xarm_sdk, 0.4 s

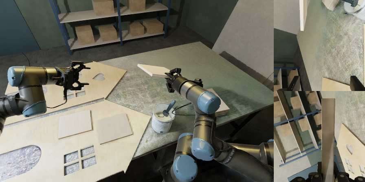R 385 -402 514, 95 0 -32, -30 32 -90, 16. L 522 -1 521, 35 -78 -52, -45 34 -82, 81. Camera -119 -40 1016, 65 -24 -72, -35 -94 0
right.set_servo_cartesian([384.7, -402.0, 513.6, -109.6, 17.4, -96.0])
right.set_gripper_position(159)
left.set_servo_cartesian([521.6, -0.6, 521.4, -122.1, -13.6, -147.9])
left.set_gripper_position(784)

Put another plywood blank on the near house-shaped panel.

right.set_servo_cartesian([406.9, -307.2, 578.9, -108.7, 20.9, -95.2])
right.set_gripper_position(4)
left.set_servo_cartesian([527.6, -39.9, 579.6, -120.1, -15.4, -158.7])
left.set_gripper_position(778)
